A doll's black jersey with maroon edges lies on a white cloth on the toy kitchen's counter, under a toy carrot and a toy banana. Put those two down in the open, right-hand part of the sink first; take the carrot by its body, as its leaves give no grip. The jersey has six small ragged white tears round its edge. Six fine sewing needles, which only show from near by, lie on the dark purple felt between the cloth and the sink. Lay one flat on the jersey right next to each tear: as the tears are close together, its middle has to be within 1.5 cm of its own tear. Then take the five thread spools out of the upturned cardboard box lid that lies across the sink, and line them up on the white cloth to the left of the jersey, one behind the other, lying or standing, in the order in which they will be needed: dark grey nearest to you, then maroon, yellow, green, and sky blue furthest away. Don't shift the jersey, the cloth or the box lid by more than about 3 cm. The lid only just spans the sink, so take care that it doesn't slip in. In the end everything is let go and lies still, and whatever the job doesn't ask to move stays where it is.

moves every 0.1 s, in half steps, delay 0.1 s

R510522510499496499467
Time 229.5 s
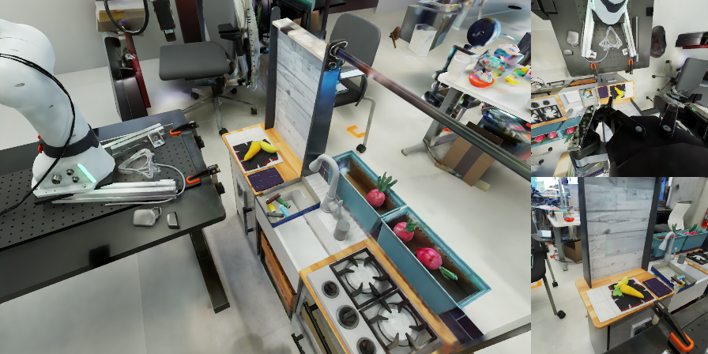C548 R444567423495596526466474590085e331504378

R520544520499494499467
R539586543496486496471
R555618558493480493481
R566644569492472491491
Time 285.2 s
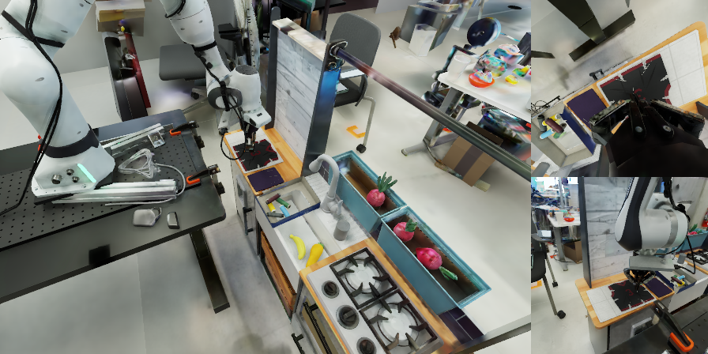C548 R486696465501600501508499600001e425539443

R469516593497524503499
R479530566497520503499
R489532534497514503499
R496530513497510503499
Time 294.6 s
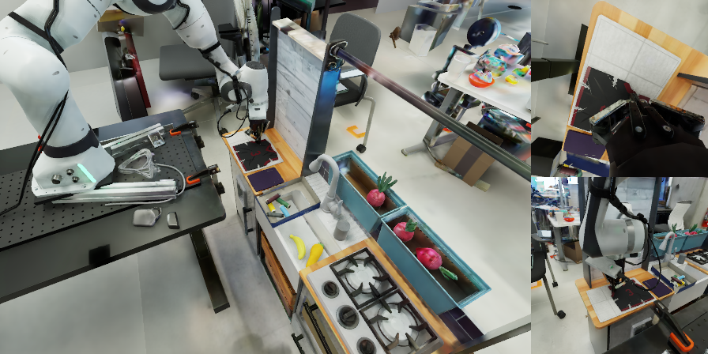C548 R493705485501600500566500575001e420554458

R500504497
R500504497
R500502497
R500504497
R500502497
R500502497
R500504497
R500502497
R500502497500502503516
R500502497500502503516
R500504497500502503514
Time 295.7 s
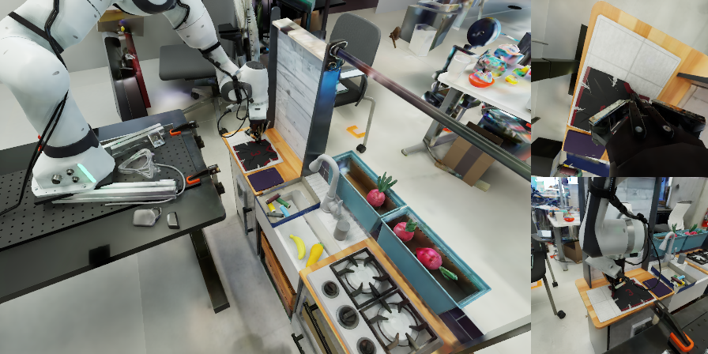C548 R493705485501600500566500575008e420554457

R500504497
hold
hold
hold
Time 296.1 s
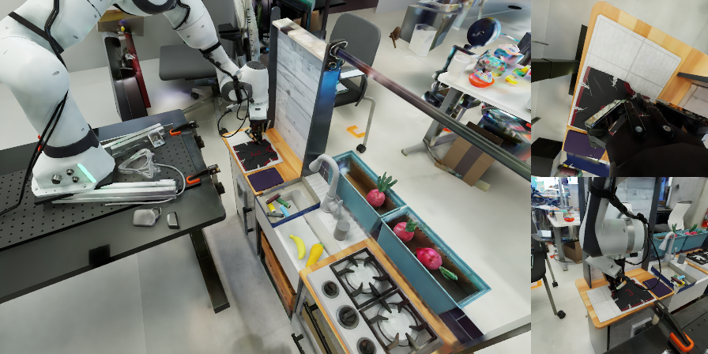C548 R493705485500600500566500575017e420554457

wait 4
R497484497
R494466497
R496446493500498500500
R496426490
R500420469500480503500
R499422445499462504500
R503436404499434504500
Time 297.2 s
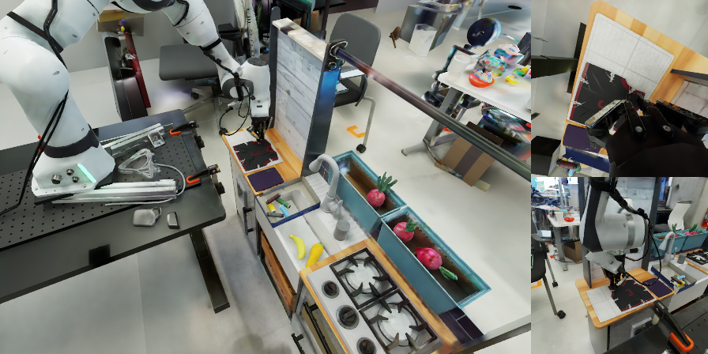C548 R496701485502600500564498577017e420552456

R510450371499414504500
R516462349499398504500
R520466344501390504500
R519480357503390503500
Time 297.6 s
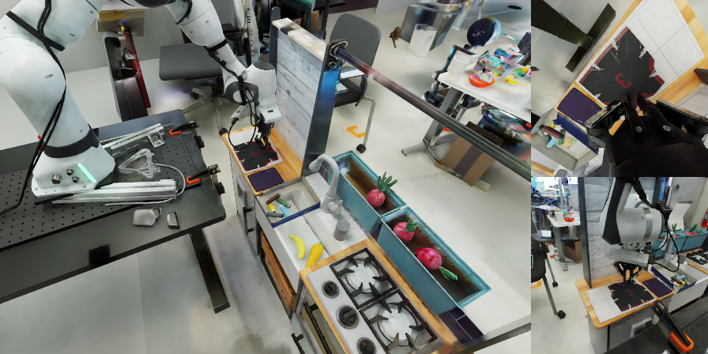C548 R500698467500600499528501596017e426548448

R517494373504394501500
R510504405504412499500
R504512431503428497500
R499512465501452496500
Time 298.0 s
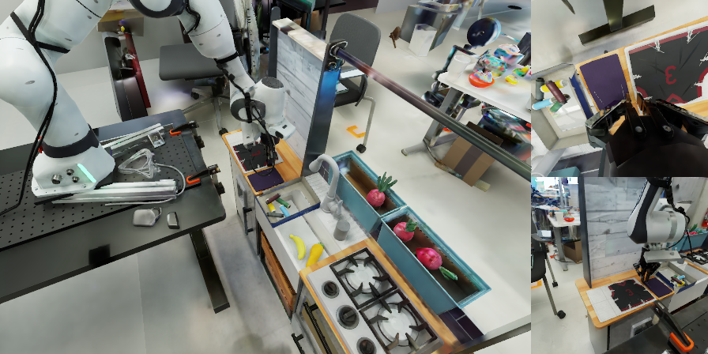C548 R505701446498600500482500598017e435547434

R494514489500468497500
R494512503500480497500
R497506508501486496500
R504506507500488494500
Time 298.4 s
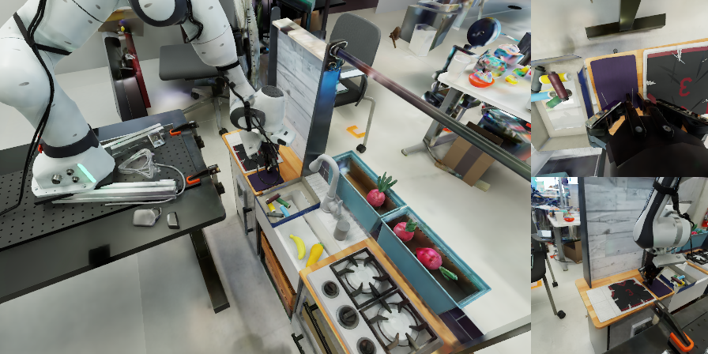C548 R504705443498600500469499595017e438549430

R506508506500490494500
R504508504500490494500
R504508504500490494500
R504508504500490494500
R504508504501492496500
R504508504501492496500
R504508504501492496500
R504508504500492494500
R504508504500492494500
R504508504500492494483
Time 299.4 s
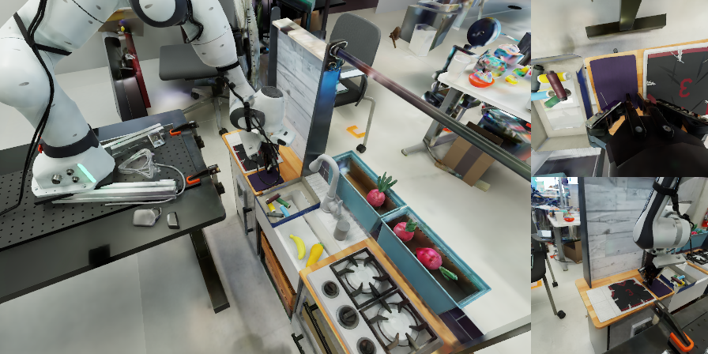C548 R504705443498600500468499595017e438549430

R504508504500492494483
R504508504500492494486
R501508499500492497500
R503508497500492497500
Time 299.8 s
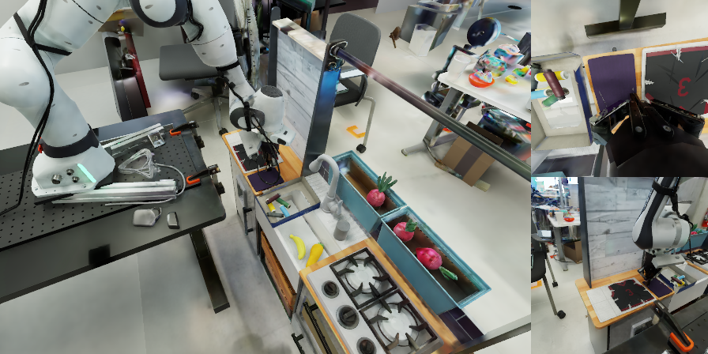C548 R504705444498600500468499595001e438549430

R503508497500492497500
R503508497500492497500
R503508497500492497499
R503508497500492497499
R503508497500492497499
R503508497500492497499
R503508497500492497499
R503508497500492497499
R499496496500492497499
R494482491500492497499
R494460494500494497499
R496436499500496497499
R499422518500516497499
R501410538499536499499
R498434561497558500499
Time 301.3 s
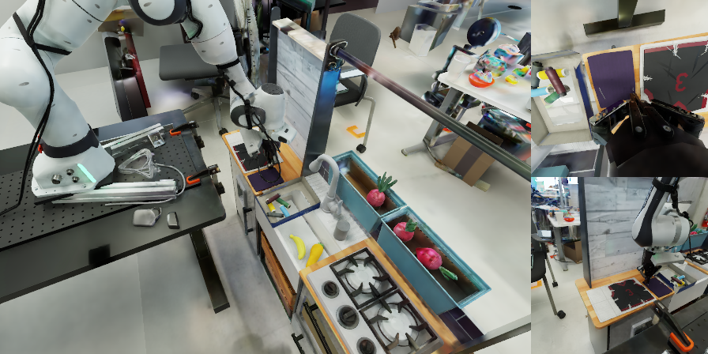C548 R506702445500600501472499596001e437548431

R497462579499572501499
R498492581499568501499
R504512569497562500499
R508522540497542500499
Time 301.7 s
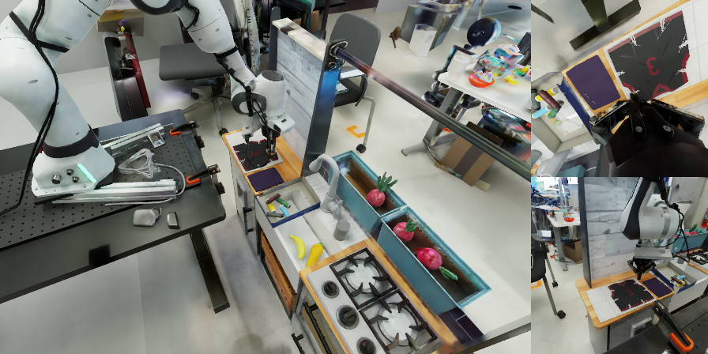C548 R506698457500600502505498600001e433547438

R510526516497526500499
R510520501497514500499
R509512494497506500499
R508504497
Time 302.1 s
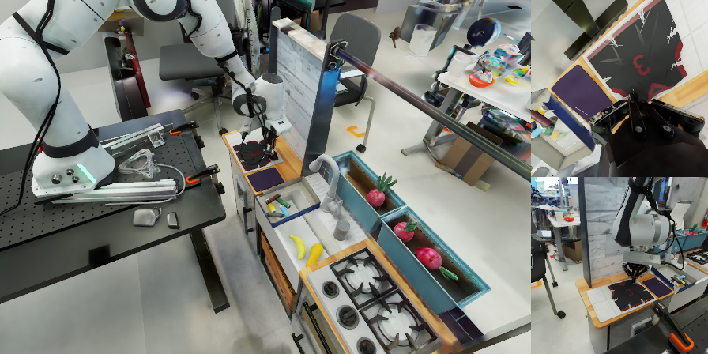C548 R507704461500600501519499598001e432552442

R506498500
R504500499
R501504499
R501504499
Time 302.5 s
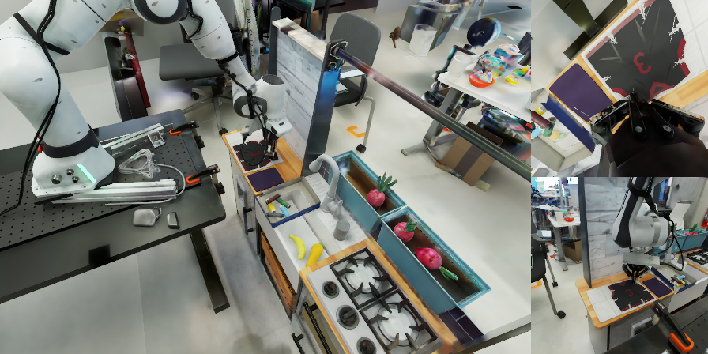C548 R507705461500600500520500598001e433553442

R501504499
R501504499
R501504499
R501504499
R501504499
R501504499
R501504499
R501504499499502501516
R501504499499502501516
R501504499499500501514
R499504501
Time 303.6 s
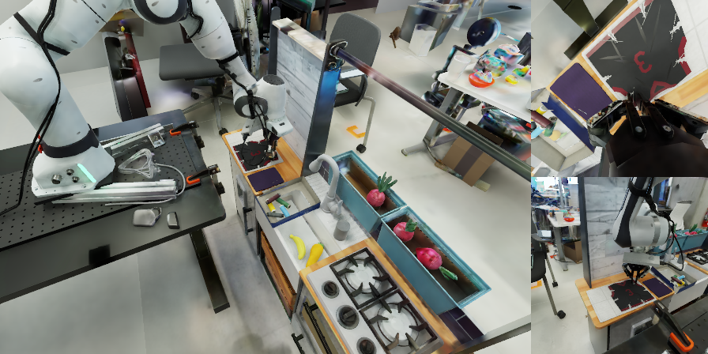C548 R508705460500600500520500598015e433554442

R497504503
R497504503
R497504503
R497504503
R497504503
R497504503
R497504503
R494484503
R492466503
R490446499
R490424496500496500500
R486420466499476501500
